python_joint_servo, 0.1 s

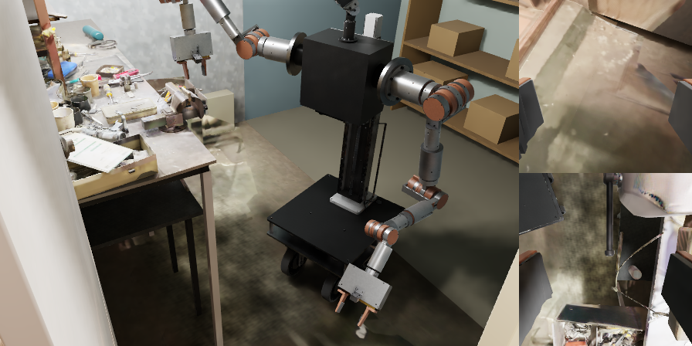R joints -93 -47 120 -105 147 86 -28, 496 -388 147, 6 16 -99, 95 -30 1, 62. L joints -80 -90 92 -100 14 45 -21, 657 460 -386, 73 1 -68, 1 -100 0, 72. Torso joints 438. Base. Head -40 35. Camera 1554 878 788, -62 -55 -56, -67 75 0
right.servo_j([-1.623, -0.822, 2.102, -1.831, 2.570, 1.493, -0.481])
right.gripper.move(0.062)
left.servo_j([-1.404, -1.578, 1.597, -1.747, 0.242, 0.780, -0.360])
left.gripper.move(0.072)
torso.move(0.438)
base.move(0.000, 0.000, 0.000)
head.move(-0.699, 0.618)

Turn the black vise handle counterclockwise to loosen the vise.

right.servo_j([-1.643, -0.768, 2.073, -1.904, 2.507, 1.429, -0.470])
right.gripper.move(0.053)
head.move(-0.699, 0.617)
